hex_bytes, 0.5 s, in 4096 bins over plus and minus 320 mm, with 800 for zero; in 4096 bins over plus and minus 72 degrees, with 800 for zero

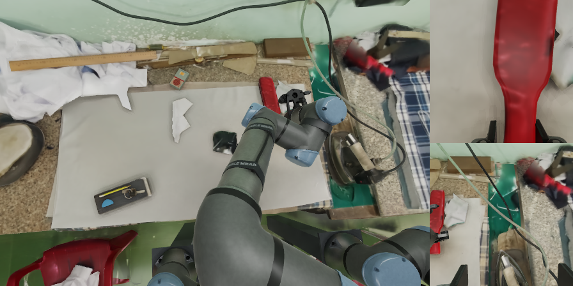R 545 415 152, -3 87 50, 100 -1 7, 88. L 285 814 253, -13 98 16, 96 8 28, 38. Camera 850, 4 98 21, 100 -4 0

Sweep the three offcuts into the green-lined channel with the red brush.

8008008008008008000007BBAA97B87EF80484DFE9
